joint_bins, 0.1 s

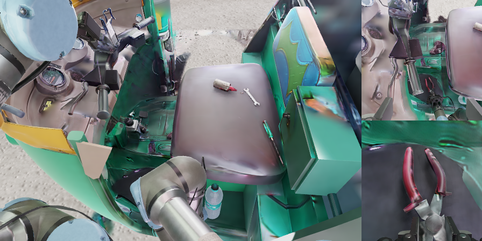R joints 131 17 74 -217 -108 24, 448 220 -380, 66 13 -74, 19 -98 0, 35. L joints 72 -127 110 -101 -80 -16, 372 300 537, 50 1 -87, 0 -100 -1, 87. Camera -122 1 840, 67 10 -74, 9 -99 -5

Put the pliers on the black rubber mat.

128 130 126 129 128 128 0 128 128 128 128 128 128 255
